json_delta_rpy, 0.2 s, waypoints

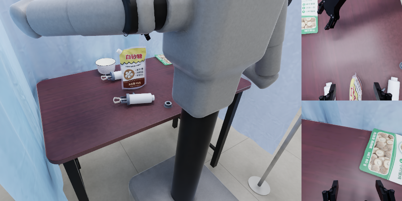R 456 -226 100, 74 22 -64, 27 -96 -3, 70. L 370 15 261, -2 -51 -86, -99 14 -6, 70. Camera -365 418 483, 71 -42 -57, -51 -86 1

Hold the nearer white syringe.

{"right": {"position": {"x": -16.4, "y": 20.5, "z": -16.6}, "rotation": {"roll": 0.1, "pitch": 3.0, "yaw": 5.7}}, "left": {"position": {"x": 1.9, "y": 2.7, "z": 6.7}, "rotation": {"roll": 5.5, "pitch": 0.4, "yaw": -2.5}, "grip": 0.99}}
